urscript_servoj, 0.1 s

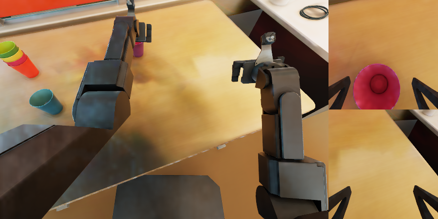R joints -11 10 -2 -106 -3 2 60, 604 -271 134, 84 -8 -54, -1 -99 14, 99. L joints 49 5 2 45 -5 2 -48, 822 153 98, 72 -1 -70, -1 -100 0, 98. Torso joints 100. Base. Camera 217 25 508, 49 0 -87, 1 -100 0
servoj([-0.1887, 0.1819, -0.0297, -1.8526, -0.0534, 0.0334, 1.0468]) # right
rq_move(3) # right
servoj([0.8506, 0.0924, 0.0358, 0.7902, -0.0868, 0.0280, -0.8402]) # left
rq_move(4) # left
set_torso([0.100])
set_base([0.000, 0.000, 0.0000])

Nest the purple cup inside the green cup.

servoj([0.8506, 0.0716, -0.0205, 0.7591, -0.0212, 0.0550, -0.8140]) # left
rq_move(1) # left
set_base([0.000, 0.000, 0.0001])
